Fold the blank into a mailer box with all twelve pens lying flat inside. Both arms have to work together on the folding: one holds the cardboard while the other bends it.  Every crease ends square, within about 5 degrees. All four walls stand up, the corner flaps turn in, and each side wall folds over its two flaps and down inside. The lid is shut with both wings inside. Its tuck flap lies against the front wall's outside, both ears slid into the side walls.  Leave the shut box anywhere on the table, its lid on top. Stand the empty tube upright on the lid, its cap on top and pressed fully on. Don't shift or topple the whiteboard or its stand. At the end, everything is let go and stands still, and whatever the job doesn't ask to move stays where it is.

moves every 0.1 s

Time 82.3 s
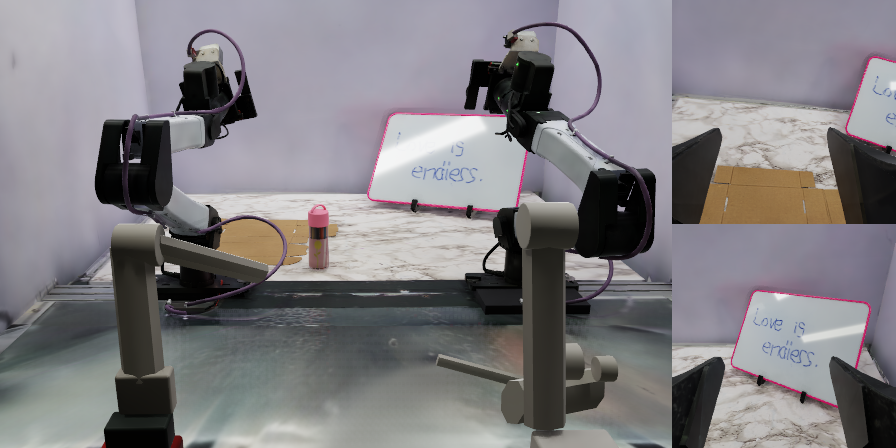C517 R577528573492470595600502509087 L443538587510477597598486487087

L509507492493502503481
L517514485486505506481
L524519478480507509486
L525516474477507511500
L522518474476505512500
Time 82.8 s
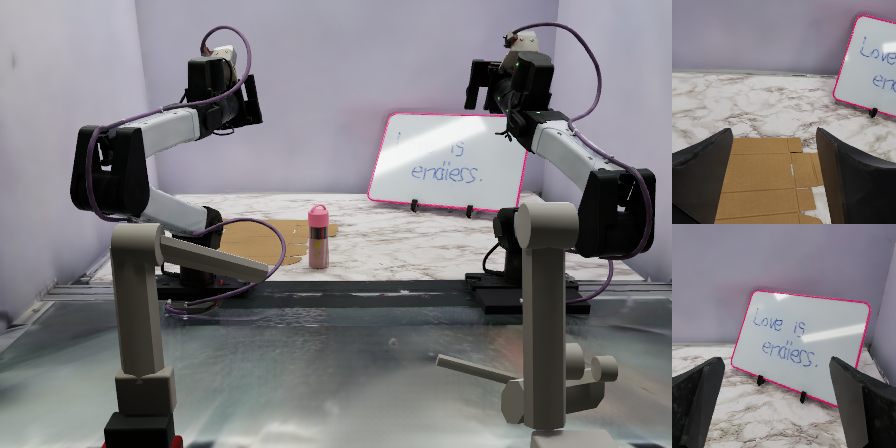C517 R577528573492470595600502509087 L452542581521495598597489478069

L519525474474504513500
L517530475473503514500
L515532476472503515500
L516530475473502514500
L516527474474502513500
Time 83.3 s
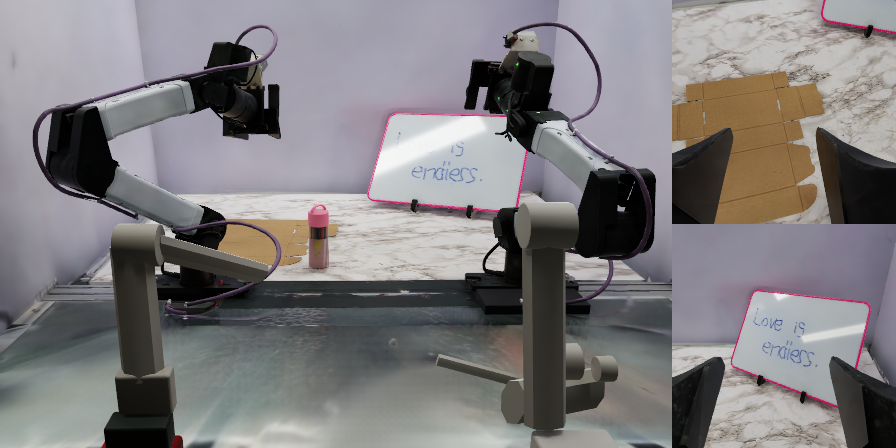C517 R577528573492470595600502509087 L463551572531530590595497468069

L516525473475502512500
L515523473476502511500
L515522474476502510500
L517521473477502510500
L519520473477503510500
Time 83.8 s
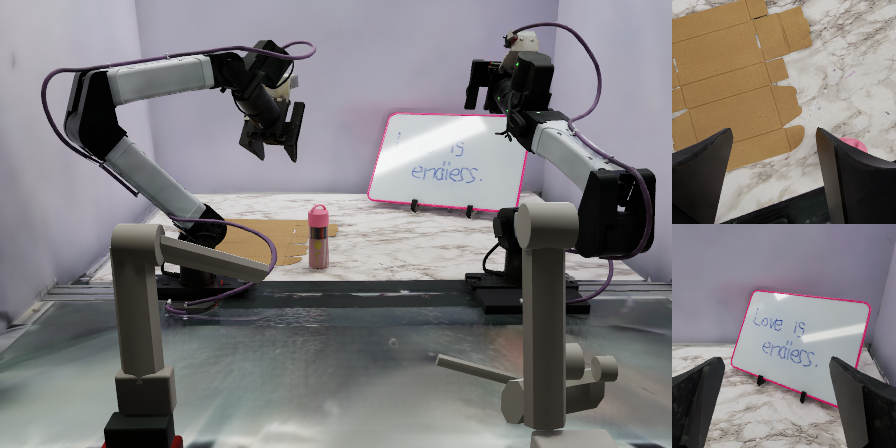C517 R577528573492470595600502509087 L473561564530561573592502460069

L522520471476504509500
L523519470476505508500
L524519469475505508500
L523516470477506507500
L522513473479505506500
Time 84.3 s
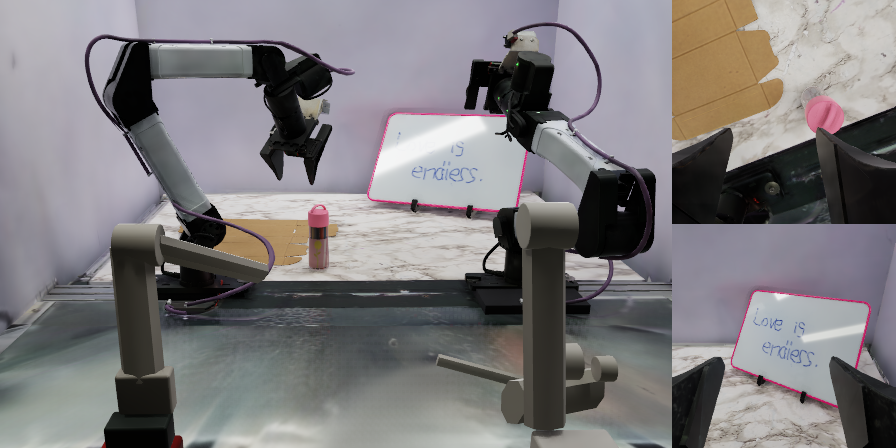C517 R577528573492470595600502509087 L483570556524584549588503453069

L518511476482505504500
L512505481488503502500
L510502484490503501500
L509499486491502501500
L510499488492502501500
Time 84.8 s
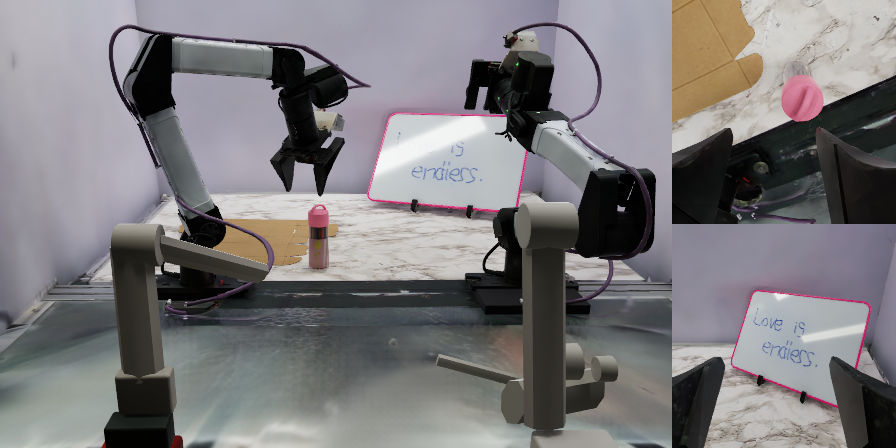C517 R577528573492470595600502509087 L487575551521591535586500449069

L510500489492502501500
L508500489493502501500
L508499489494502501500
L508498490494502501500
L507498490495502501500
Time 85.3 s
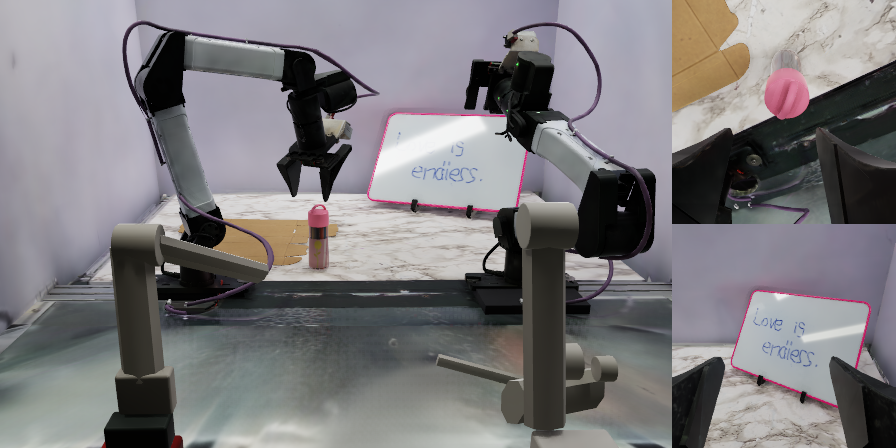C517 R577528573492470595600502509087 L490577549519594528585498447069

L505496493496501501500
L503495494
L502494495
L502494496
L501494496
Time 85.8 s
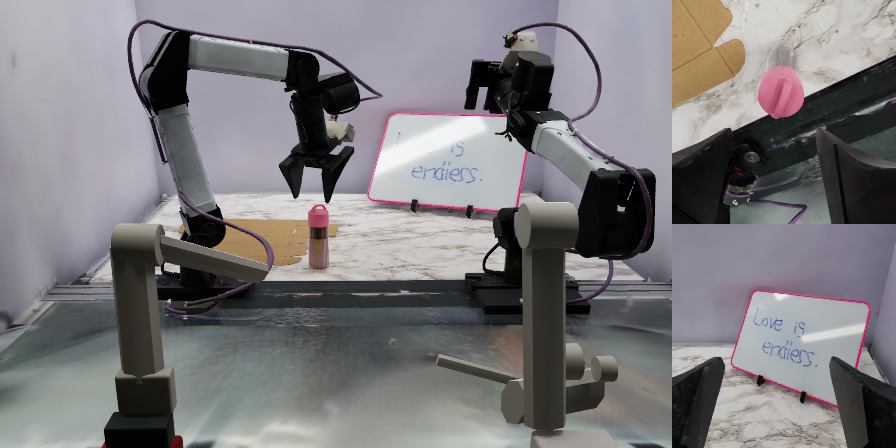C517 R577528573492470595600502509087 L491577548518595525585498447069

L501494497
L501495497
L500497498
hold
hold
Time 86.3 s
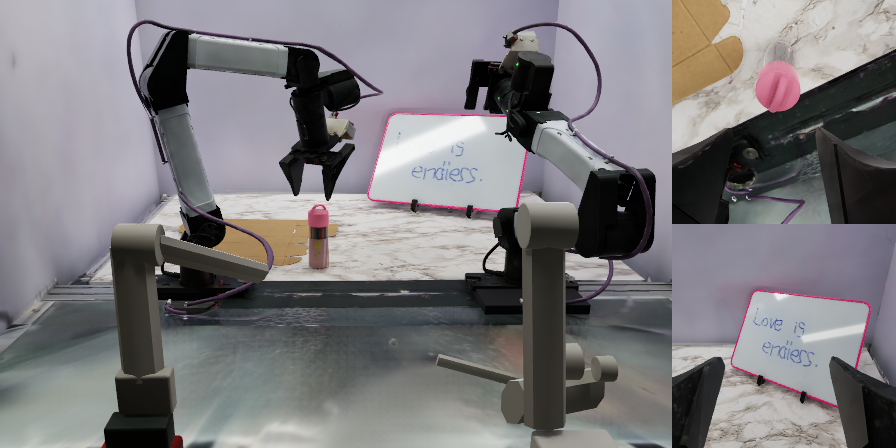C517 R577528573492470595600502509087 L491576547519595525585497447069

hold
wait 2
L504509503
L507517505
L507519505
L506523506
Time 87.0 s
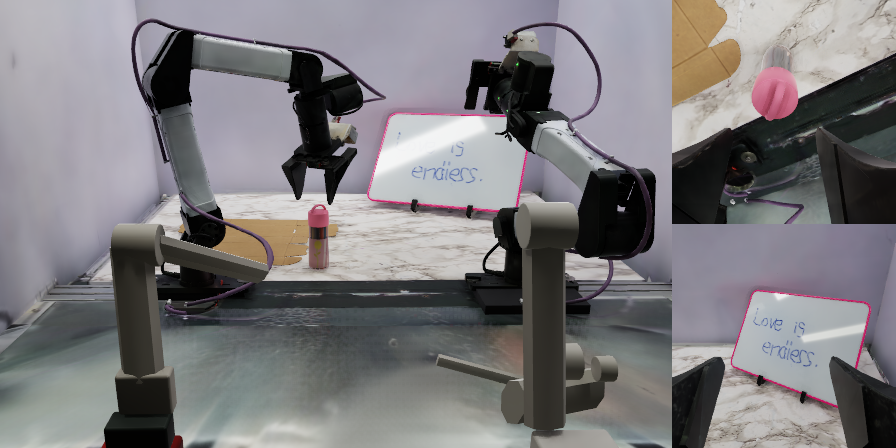C517 R577528573492470595600502509087 L492579548518595524585498447069

L504522506
L504521507
L503519507
L503515506
L502514506
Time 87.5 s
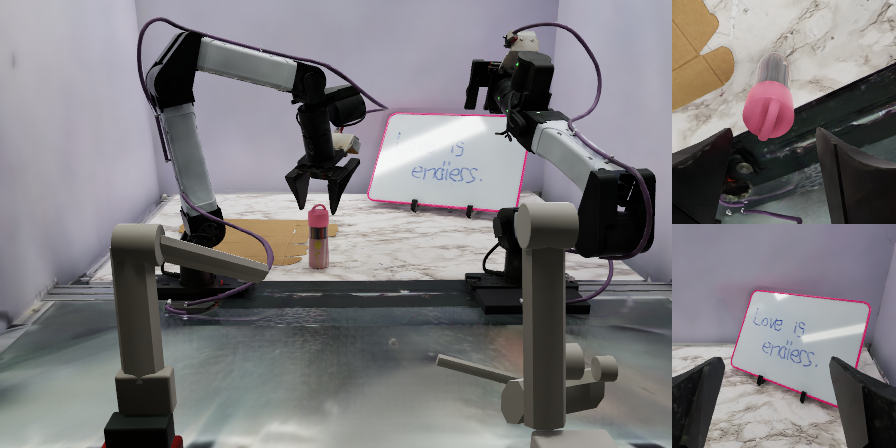C517 R577528573492470595600502509087 L494584548519595524585497447069

L501514506
L500516507
L499517507
L499514507
L498511505
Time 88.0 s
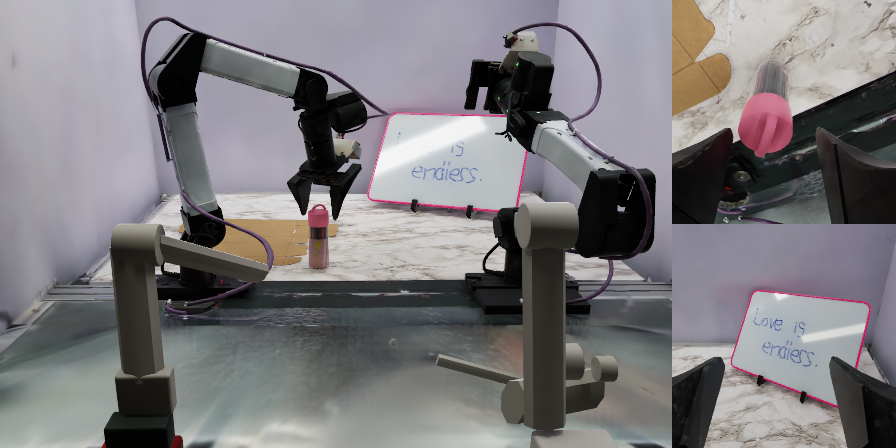C517 R577528573492470595600502509087 L495587549519595524585497447069

L498508505
L497508504
L496508504
L496508503
L496506503
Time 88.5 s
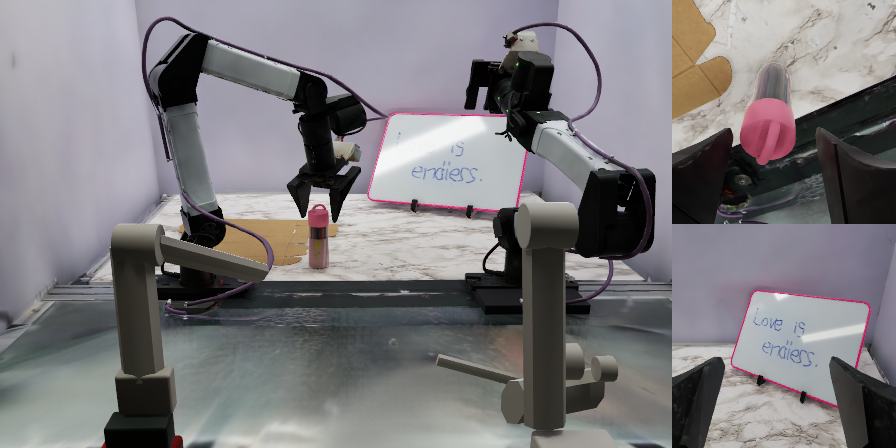C517 R577528573492470595600502509087 L494588550519595524585497447069

L499502502
hold
hold
hold
hold
hold
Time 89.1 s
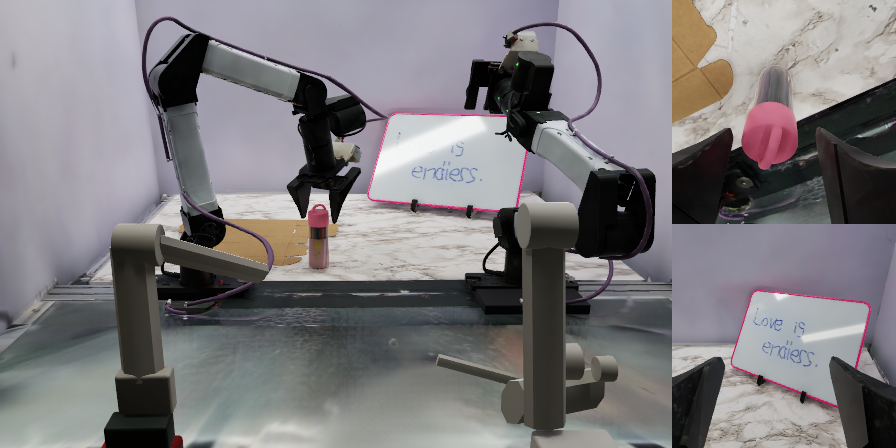C517 R577528573492470595600502509087 L494589551519595525584497446069

L499500499500500500460
L499500499500500500460
L499500499500500500460
L500500500500500500460
L500500500500500500460
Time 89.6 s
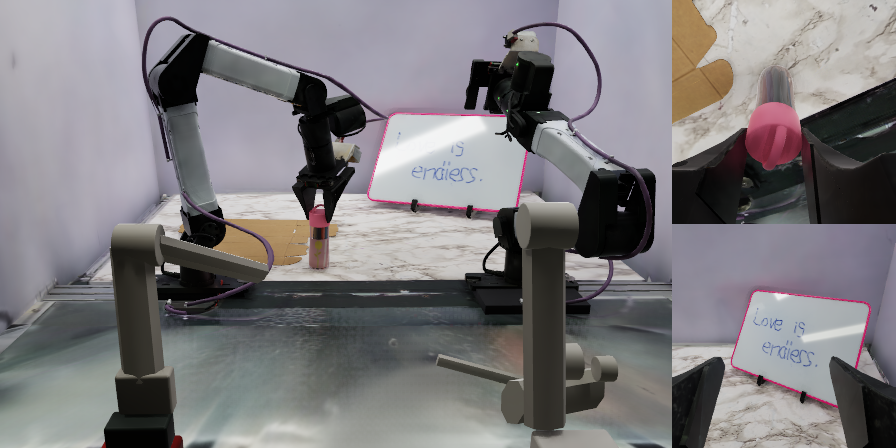C517 R577528573492470595600502509087 L494589550519595525584497446042

L500500500500500500460
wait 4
L499490500500498500490
L498480500500496500490
L484477505500492500490
L472474511500489499490
L470479512501489499490
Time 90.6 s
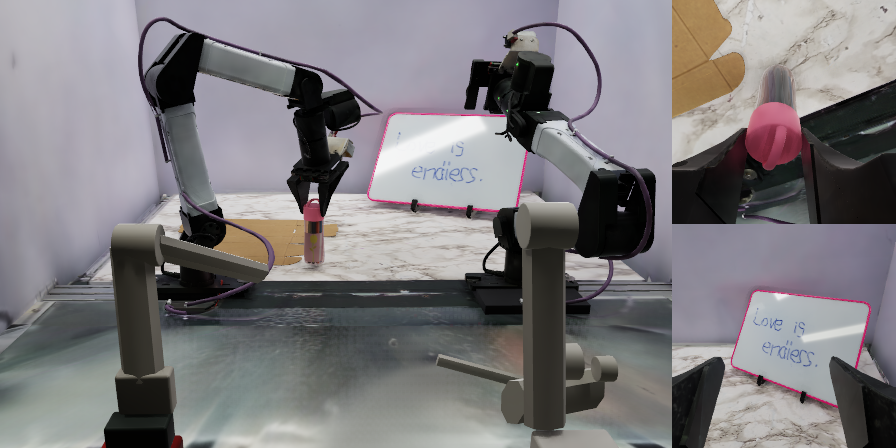C517 R577528573492470595600502509087 L490585553517595526588497452042

L464483512501490499490
L462489510500492500490
L459495511499493501490
L455496512499493502490
L456496511499494502490
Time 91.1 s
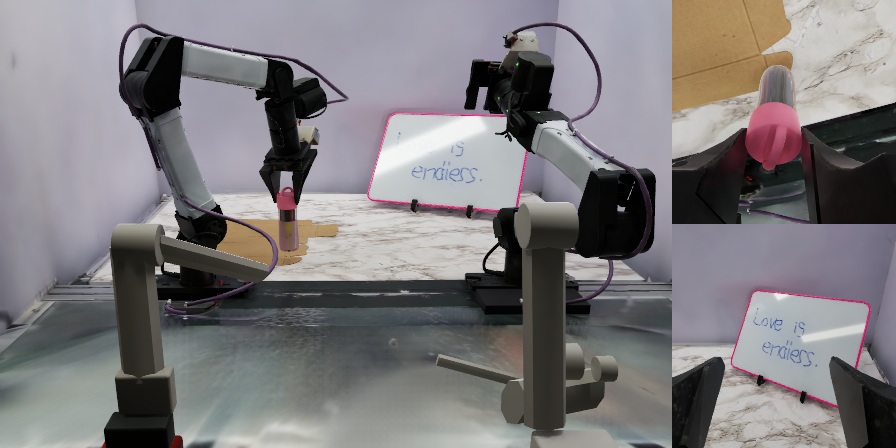C517 R577528573492470595600502509087 L475581559515594529594496466042

L459496509499495502490
L458496509499495501490
L458496509499495501490
L459497508498496501490
L459497507499496501490
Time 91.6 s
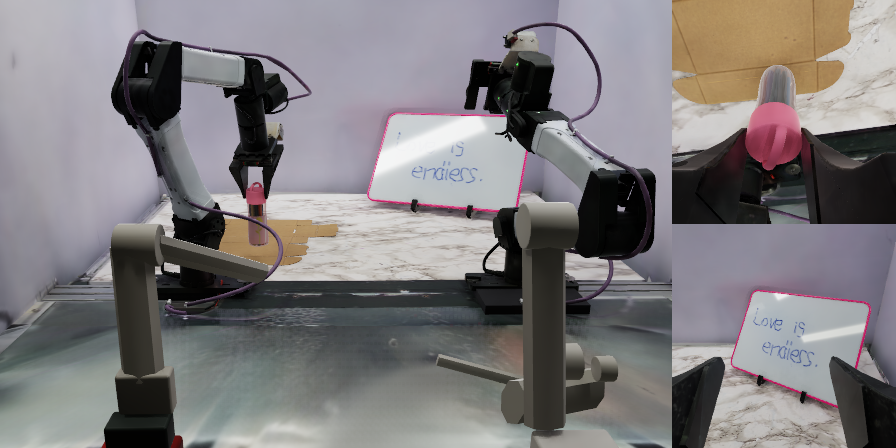C517 R577528573492470595600502509087 L458580566510594531598497479042

L458497505498496501490
L460498503499497501490
L459497501499496500490
L460498500499497500490
L462498499499496500490
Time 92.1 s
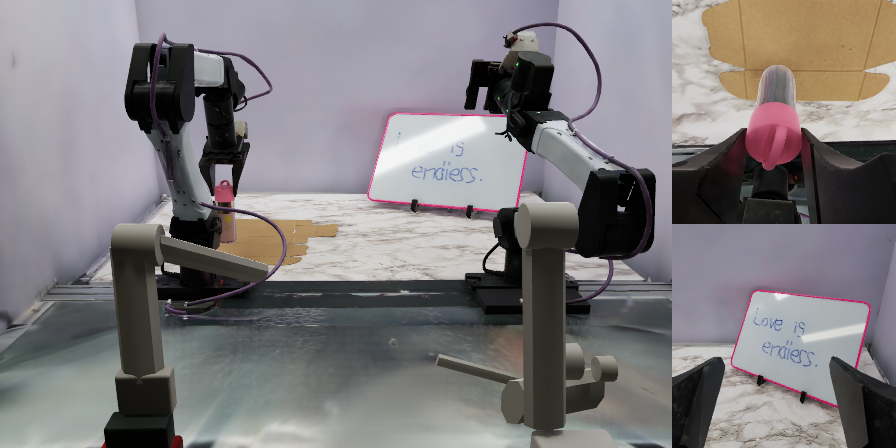C517 R577528573492470595600502509087 L441580568505595532600498492042

L461499497499497500490
L461499496499497500490
L462499495499497499490
L461499494499496499490
L461500495499496499490
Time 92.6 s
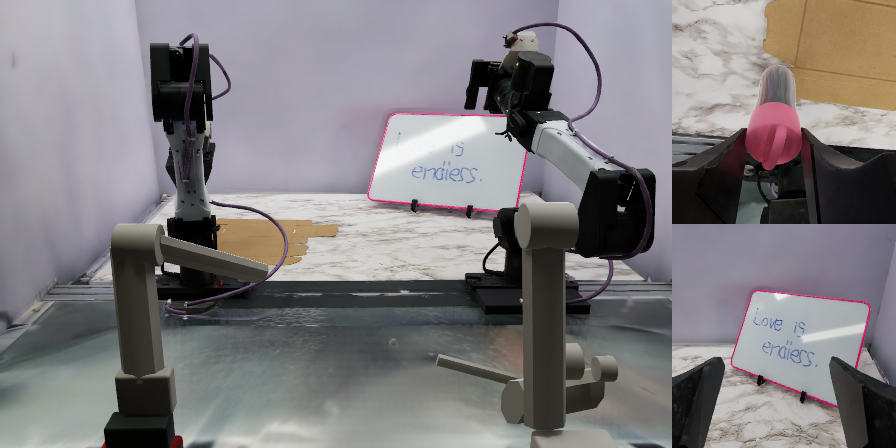C517 R577528573492470595600502509087 L423580567500595532600498505042

L463500496499497499490
L462499498500497499490
L461496501501497499490
L460494504503496500490
L457492507504496501490
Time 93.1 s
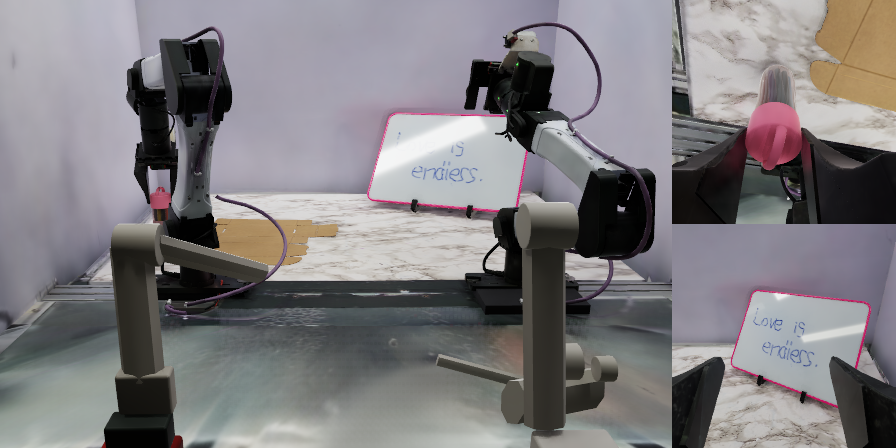C517 R577528573492470595600502509087 L408582563498596527598497518042

L459492508505496501490
L461492508505497501490
L472492510505499501490
L483499511505501502490
L491504511505502502490
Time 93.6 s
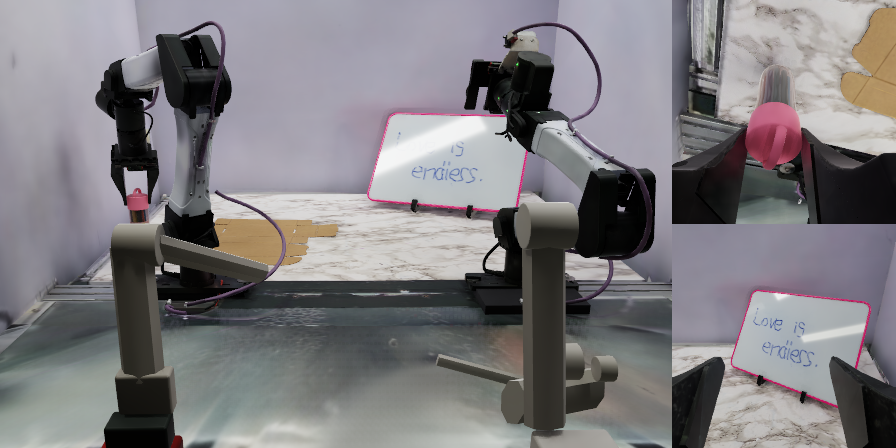C517 R577528573492470595600502509087 L397583563496596528597498524042

L493508510504502501490
L495511508503502500490
L496511506
L497510507
L497508507
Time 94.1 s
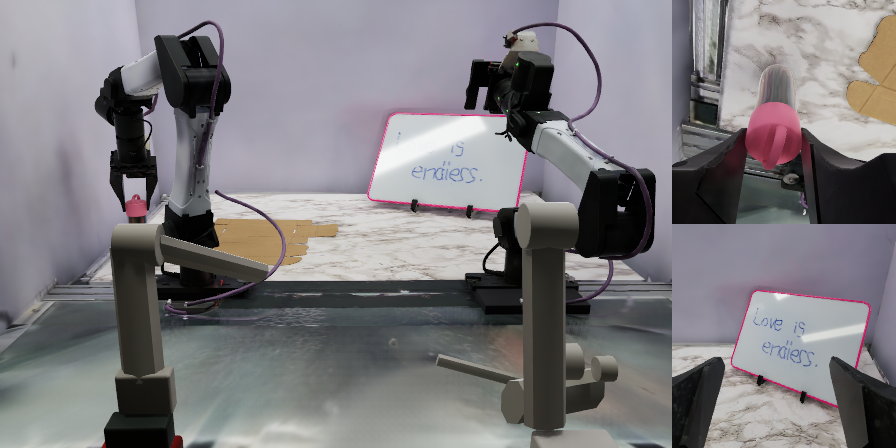C517 R577528573492470595600502509087 L396587564495596529597498523042

L498507507
L498507507
L498507506
L499506506
L499504506
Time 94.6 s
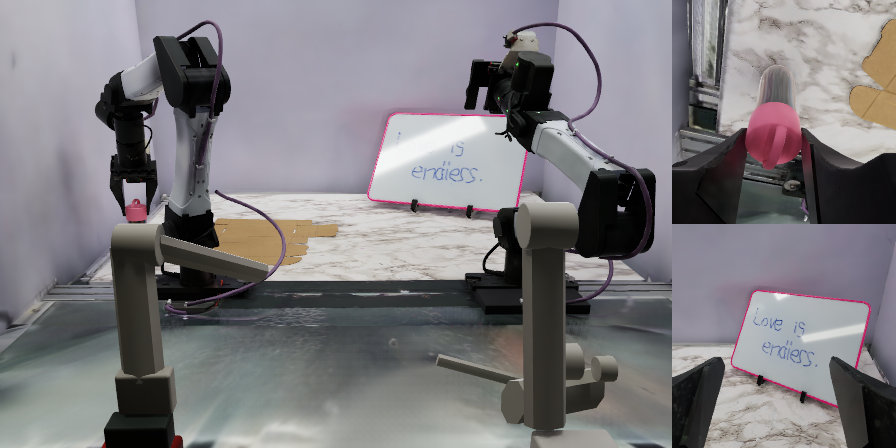C517 R577528573492470595600502509087 L395589564495596529597499522042

L499503505
L500503505
L500503505
L500503505
L500503505
L500503505
L500502504
L500502504
L500503504
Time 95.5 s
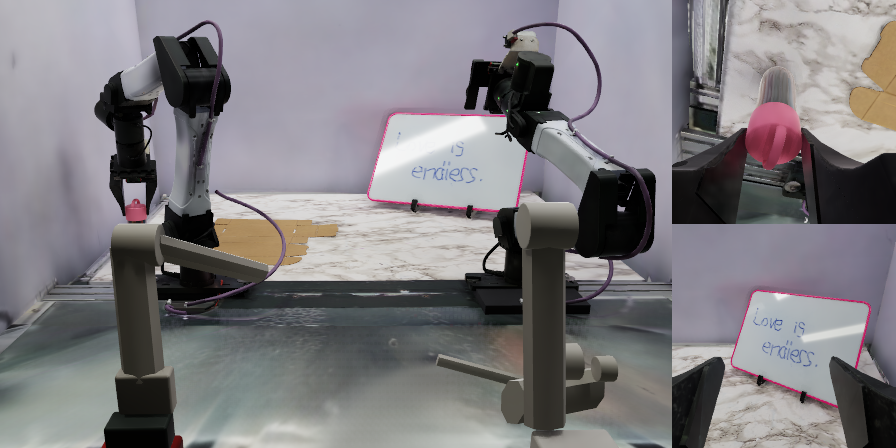C517 R577528573492470595600502509087 L395589564495595530597498522042

L500502504
L500502504
L500502504
L500502504
L500502504
L500502504
L500502503
R489504510494498501460 L500502503
R478507520488496503460 L500501502
R475508524487495503460 L500501502
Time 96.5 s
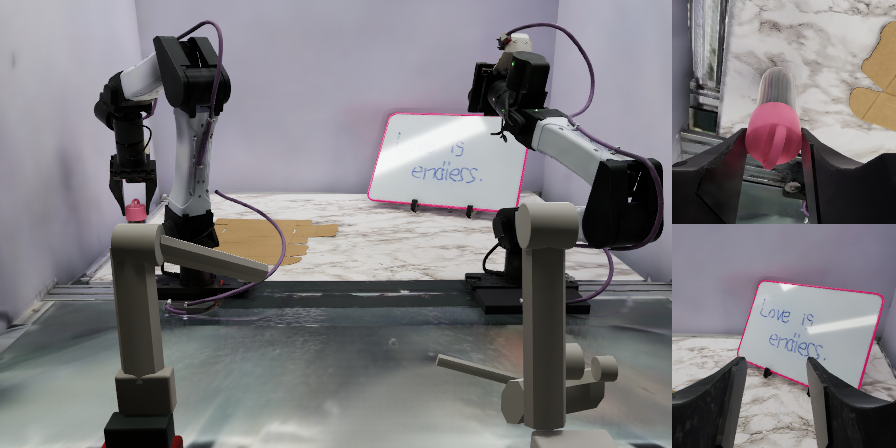C517 R572531577487478597599502514047 L395589564495595530597498522042

R474504523487497503460 L500501502501500499529
R476499519489499504460 L500501502501500499529
R474494516490499505470 L500501502501500499527
R468496515490498504493 L500497498
R468501514489500503500 L500495497
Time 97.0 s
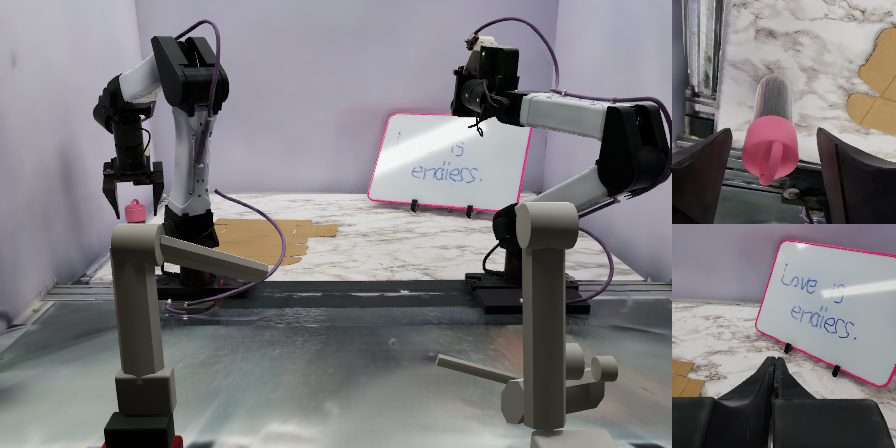C517 R560537586481497598598504519000 L395590566497595532598496522070

R468502512490500503500 L500495496
R467501509491500502500 L501487494
R467501508492501501500 L502480493
R467500506493501501500 L502474492
R464499505494501501500 L501465492
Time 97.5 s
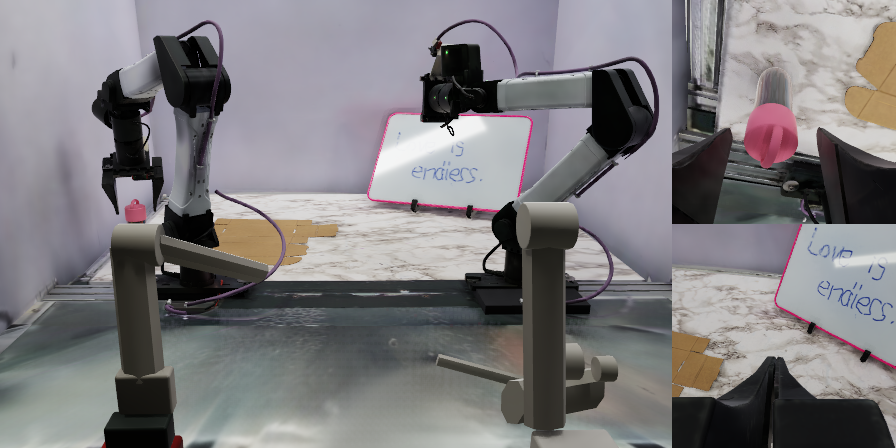C517 R544543591476513596597502523000 L395587565497595532597496522070

R464500504494501500500 L503461489
R465499503495501500500 L505461488
R464497503496501500500 L506470496
R463498503496501500500 L506480505
R463499503496501500500 L505489512
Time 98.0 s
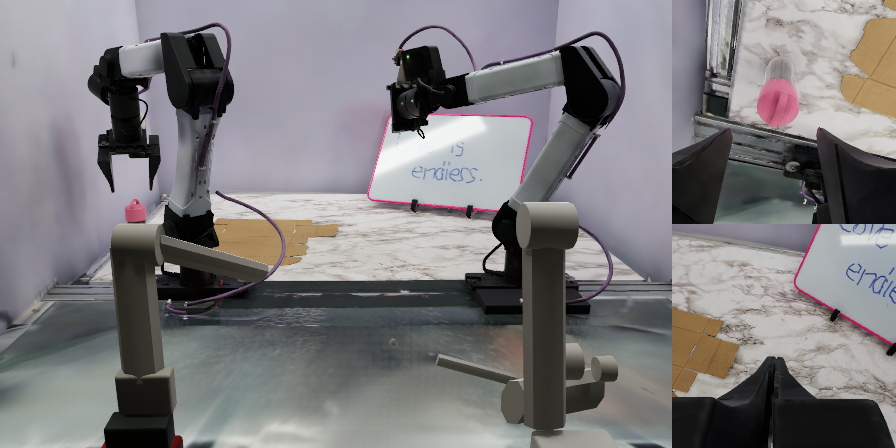C517 R528550593474524594596498527000 L395575564495594533598498522070

R462500502495500500500 L503499525497503498500
R462500503495500500500 L502506535497504498500
R462500503496500500500 L500510541497505499500
R460503503495500500500 L498511545498505501500
R460505503495499500500 L497511548500505502500
